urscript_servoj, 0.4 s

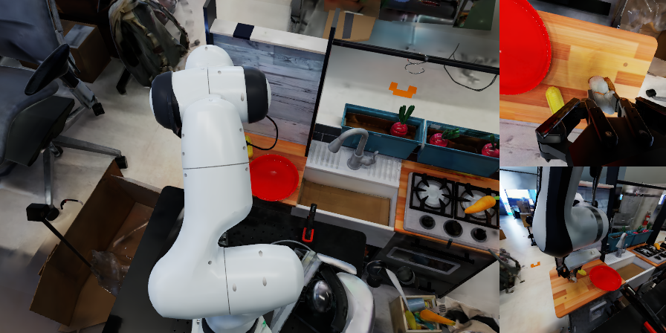R joints 24 56 -1 -104 5 161 4, 559 231 65, 0 3 -100, -23 97 3, 32. Camera -185 -96 1265, 50 15 -85, 29 -96 0
servoj([0.4126, 0.9792, -0.0250, -1.8088, 0.0927, 2.8032, 0.0692])
rq_move(161)

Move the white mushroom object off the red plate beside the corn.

servoj([0.4462, 1.0825, -0.0530, -1.7022, 0.0885, 2.7825, 0.1065])
rq_move(254)
